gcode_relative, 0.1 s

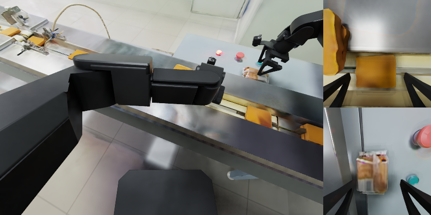R 664 -412 56, 4 13 -99, 92 -39 -1, 85. L 528 -125 37, 32 -13 -94, -37 -93 0, 99. Base. Camera 220 26 458, 51 0 -86, 0 -100 0

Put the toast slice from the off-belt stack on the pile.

T1 G91 G1 X-0.3 Y-0.1 Z-0.4 A0.0 B0.0 C0.0 S87.4
T2 G91 G1 X-0.5 Y0.0 Z-3.3 A0.0 B0.0 C0.0 S100.0
